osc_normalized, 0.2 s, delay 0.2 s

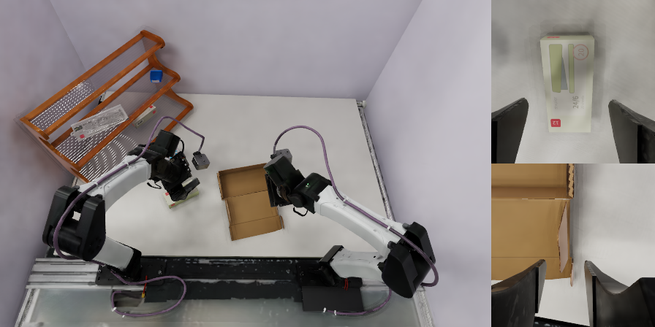R 216 -145 117, 54 11 -84, 24 -97 2, 40. L 266 179 68, 22 -37 -90, -87 -50 -1, 78. Camera -184 1 969, 52 -4 -85, 0 -100 5

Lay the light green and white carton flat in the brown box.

[0.000, 0.000, 0.000, 0.000, 0.000, 0.000, 0.09, -0.002, -0.001, 0.001, 0.005, 0.003, -0.001, -0.78]
